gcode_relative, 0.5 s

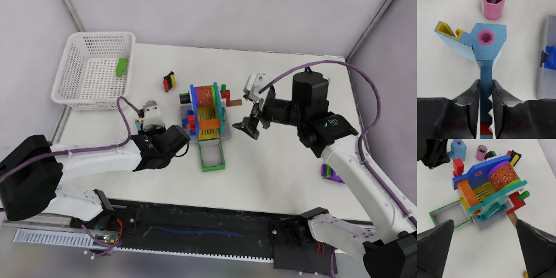R 273 -83 253, 37 85 -37, 92 -29 25, 85. L 266 180 71, 79 33 -52, 38 -92 -1, 14. Camera -122 -14 829, 46 2 -89, 7 -100 1

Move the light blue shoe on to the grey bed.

T1 G91 G1 X0.0 Y0.0 Z0.0 A0.0 B0.0 C0.0 S85.0
T2 G91 G1 X-7.1 Y-22.0 Z-27.3 A0.2 B-0.1 C2.6 S0.0
